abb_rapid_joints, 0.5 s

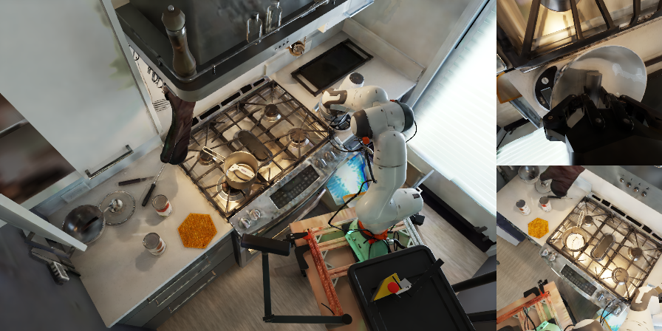R joints -1 37 -9 -105 19 157 61, 700 -119 75, 26 -1 -96, 96 8 26, 31. Camera -321 627 1531, 47 -11 -88, -24 -97 0
MoveAbsJ [-0.8,36.9,-8.9,-105.4,19.2,156.9,60.6], vmax, fine, tool0;
g_MoveTo 30.9;

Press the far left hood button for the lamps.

MoveAbsJ [-0.8,36.0,-9.1,-105.2,18.8,156.3,60.4], vmax, fine, tool0;
g_MoveTo 41.3;
